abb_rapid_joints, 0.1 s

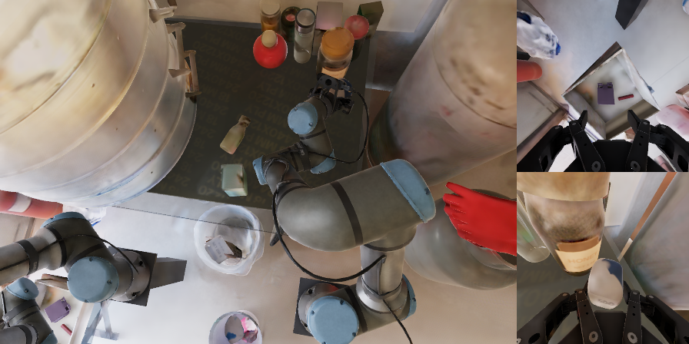R joints -61 -120 -119 -4 54 38, 668 -279 569, 61 -36 -71, -37 -92 15, 62. L joints -311 -123 -145 5 89 -179, -192 654 397, -7 6 -100, -66 -75 0, 79. Camera 139 -179 1681, 21 11 -97, 15 -99 -8
T_ROB_R: MoveAbsJ [-61.3,-120.5,-118.7,-4.4,53.9,38.1], vmax, fine, tool0;
T_ROB_R: g_MoveTo 62.1;
T_ROB_L: MoveAbsJ [-310.5,-123.2,-145.3,4.9,89.1,-179.2], vmax, fine, tool0;
T_ROB_L: g_MoveTo 79.4;

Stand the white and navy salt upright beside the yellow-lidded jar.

T_ROB_R: MoveAbsJ [-61.2,-120.9,-118.8,-3.9,53.8,38.1], vmax, fine, tool0;
T_ROB_R: g_MoveTo 21.8;
T_ROB_L: g_MoveTo 79.8;
